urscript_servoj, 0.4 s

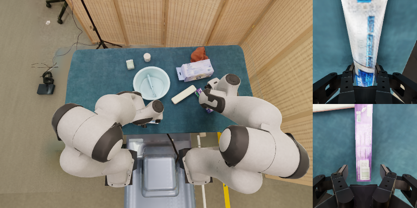R joints 2 -9 -21 -161 -7 152 -84, 354 -357 101, -1 0 -100, 45 -89 -1, 62. L joints 6 5 -39 -162 39 148 -26, 262 109 24, -1 35 -94, -100 -2 0, 34. Camera 17 3 1126, 31 0 -95, -3 -100 -1
servoj([0.0310, -0.1653, -0.3592, -2.8138, -0.1229, 2.6487, -1.4644]) # right
rq_move(69) # right
servoj([0.1073, 0.0790, -0.6892, -2.8267, 0.6793, 2.5786, -0.4524]) # left
rq_move(154) # left

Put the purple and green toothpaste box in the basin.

rq_move(68) # right
servoj([0.0642, -0.2299, -0.7178, -2.8120, 0.0938, 2.4437, -0.2605]) # left
rq_move(255) # left
